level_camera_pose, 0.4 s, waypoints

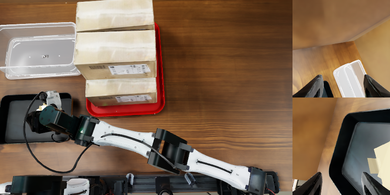R -398 808 190, -88 40 26, 47 83 30, 46. L -588 524 83, -54 44 72, 36 -65 67, 46. Camera 920, -2 95 30, 100 2 0
R400702298412540526547583530046 L353631271446544572536435567046

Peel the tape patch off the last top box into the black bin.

R400695298411536527543585531047 L353631271446544572536435567047
